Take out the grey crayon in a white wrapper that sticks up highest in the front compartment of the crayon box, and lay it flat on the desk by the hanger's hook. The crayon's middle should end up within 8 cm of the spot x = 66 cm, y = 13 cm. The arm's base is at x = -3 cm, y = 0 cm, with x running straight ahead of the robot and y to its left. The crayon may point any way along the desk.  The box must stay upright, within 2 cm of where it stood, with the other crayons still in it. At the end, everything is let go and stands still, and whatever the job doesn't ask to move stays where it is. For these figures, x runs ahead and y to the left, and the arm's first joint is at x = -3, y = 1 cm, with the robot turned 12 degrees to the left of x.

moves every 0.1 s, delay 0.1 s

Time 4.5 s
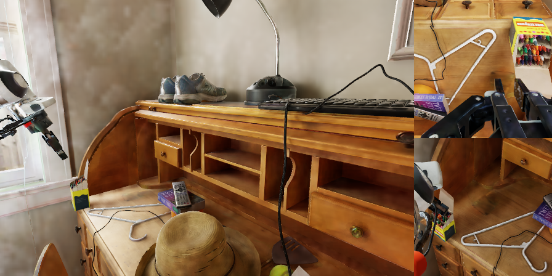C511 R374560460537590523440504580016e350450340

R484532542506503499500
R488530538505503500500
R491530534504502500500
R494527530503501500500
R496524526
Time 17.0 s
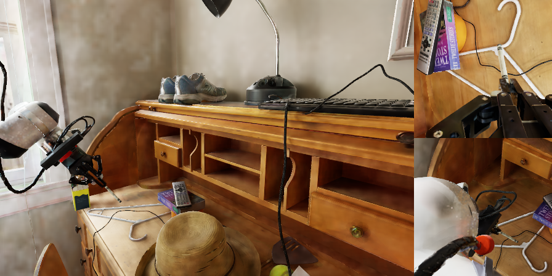C511 R417581444567574508436563456005e361458349

R531517494480482491495
R531518494479483491495
R531519495479483492495
R530520495479483492495
R530520496479484492495
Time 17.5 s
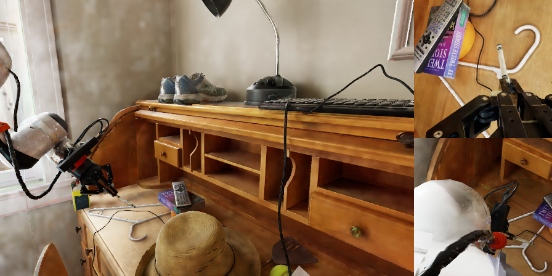C511 R428588440573569504454552428005e365463354

R529521496478484492495
R528522497478484492495
R527523499478484493495
R526524499478484493495
R525524500477485493495
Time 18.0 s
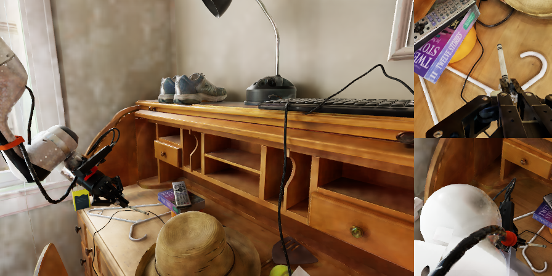C511 R437596437577563499472531409005e369470359

R523525501477485493495
R520524503479486493495
R515519504484489494495
R513517505488491495495
R511513505490493496495
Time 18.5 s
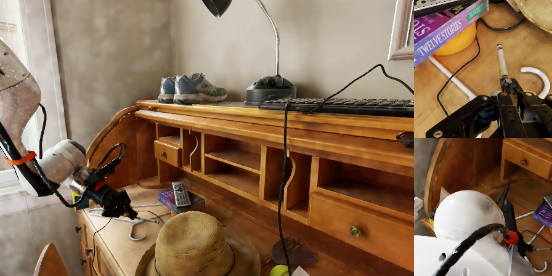C511 R444606435581558494487508401005e372478364

R510511505492493497495
R509509505493494497495
R507507504495495497495
R506506504497496497495
R505506504499497497495
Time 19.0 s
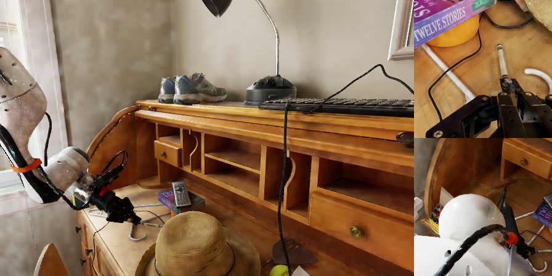C511 R446610435582557493492500400005e373482367

R505507504499498498495
R505506504
R504503504
R503501503
R502500503
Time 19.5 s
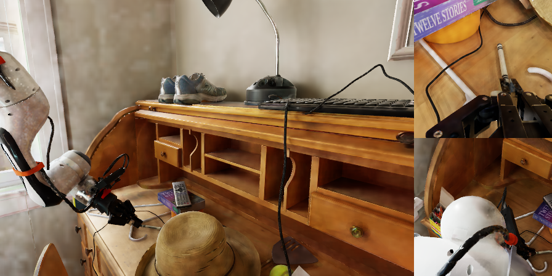C511 R447612436582556493492499400005e374484368

R502500503
R502500503
R502500502
R501500502
hold
hold
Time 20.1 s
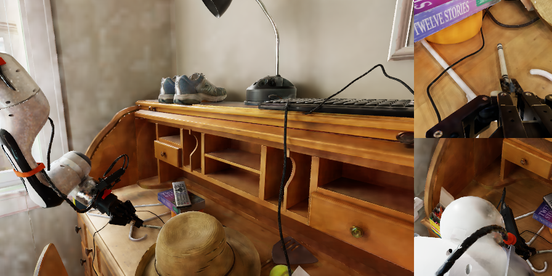C511 R448612436583555494493498400005e373485368

hold
hold
hold
R499500500501500500517
R499500500501500500517
R499500500501500500516
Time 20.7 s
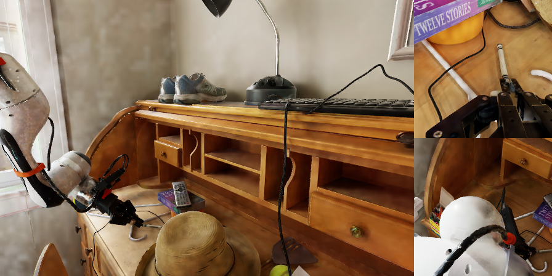C511 R448612437583555494494499400013e373485368

R499500499501500500508
hold
hold
hold
hold
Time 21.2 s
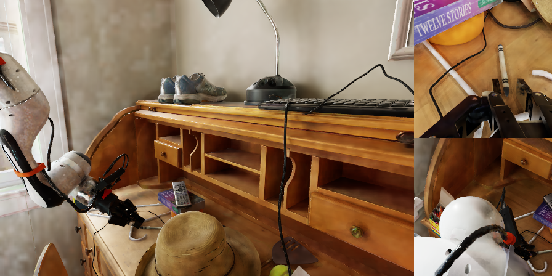C511 R448612437583555494494500400022e373485368

hold
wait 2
R497494499
R495488500
R489476500500500500506
R483464500500500500506
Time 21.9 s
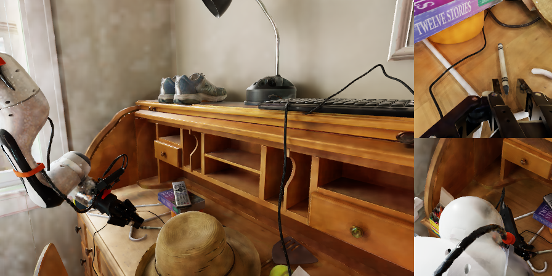C511 R447611437584555495494500400023e372483368

R477456498500501500515
R471452496499501501510
R470455493498502501515
R471458491497502501507
R480470489496502500506
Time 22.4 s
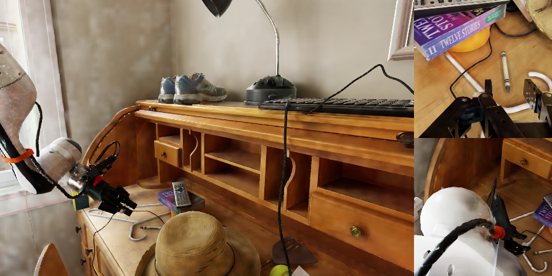C511 R439598440583555498495503400045e368475365

R488480489496501500500
R494489489495502500500
R498493489495502501500
R498494491496502501500
R499494493496502501500
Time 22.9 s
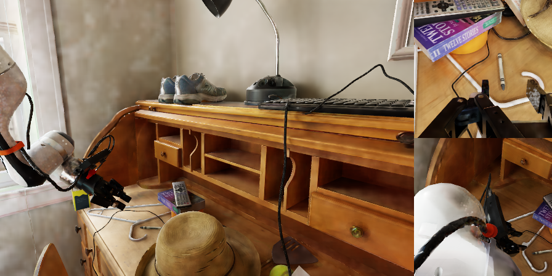C511 R436595439584555497495503400045e366471362

R499494495497501501500
R499495496
R499497497
R500499498
hold
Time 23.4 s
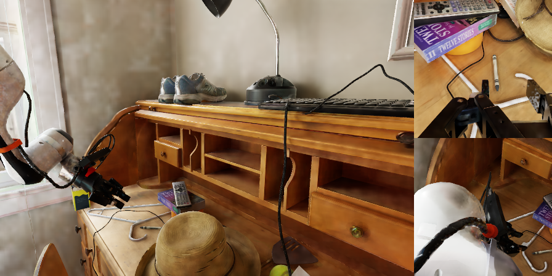C511 R436593437583555495494500400045e365470361

hold
hold
hold
hold
hold
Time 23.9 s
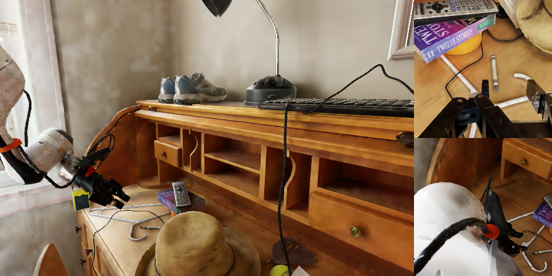C511 R436593437583555495494500400045e366470361

hold
hold
hold
hold
hold
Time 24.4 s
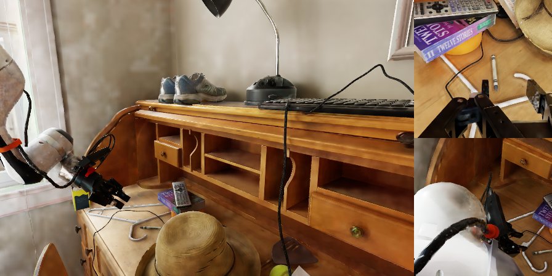C511 R436593437583555495494500400045e366470361

hold
hold
hold
hold
hold
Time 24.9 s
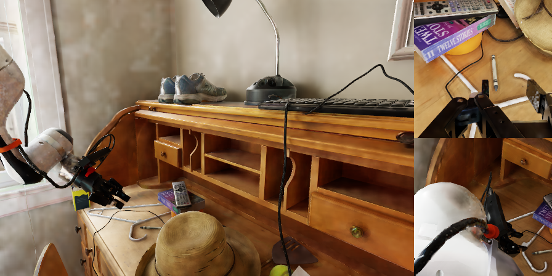C511 R436593437583555495494500400045e366470361

done
